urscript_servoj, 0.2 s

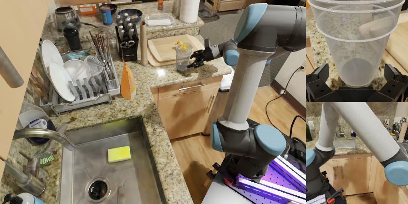R joints -244 -66 112 -130 -30 -97, 545 -323 71, 75 43 -50, 50 -87 -1, 85. Camera 109 562 754, 42 -53 -74, -78 -63 0
servoj([-4.2564, -1.1479, 1.9550, -2.2612, -0.5310, -1.6948])
rq_move(1)

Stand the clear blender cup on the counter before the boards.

servoj([-4.3276, -1.2317, 1.9322, -2.0459, -0.5430, -1.8295])
